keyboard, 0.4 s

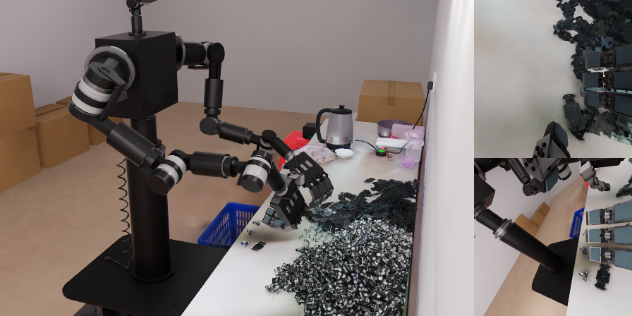R 113 705 1596, -71 3 70, 0 -100 4, 77, tips -110 -54 138, -132 -139 137, -108 -161 136, -83 -180 129. L 267 864 1881, 4 88 47, 96 10 -26, 59, tips -112 59 135, -119 126 136, -94 145 136, -72 165 128. Camera 907, 0 34 94, 100 0 0

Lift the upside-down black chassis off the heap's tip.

R> x1 L> f3 w1 x1
